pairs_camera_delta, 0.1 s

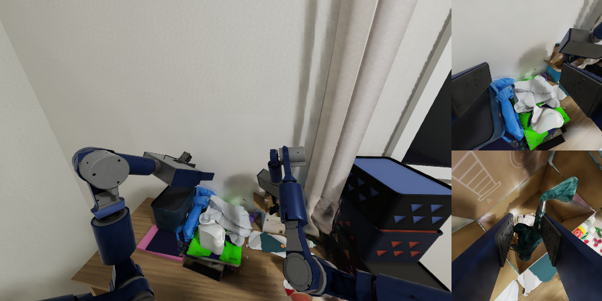R 236 235 680, 28 71 65, 64 37 -68, 32. L -87 74 536, 52 18 83, 79 26 -55, 85. Base. Camera 621, 1 -91 -41

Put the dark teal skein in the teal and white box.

R: position x=+0 y=+7 z=+6 rotation rx=-0.5 ry=-0.1 rz=+0.0 grip=-10 | L: rotation rx=+0.0 ry=-0.1 rz=+0.0 grip=+1 | base forward=+0 left=+0 turn_left=+0.0
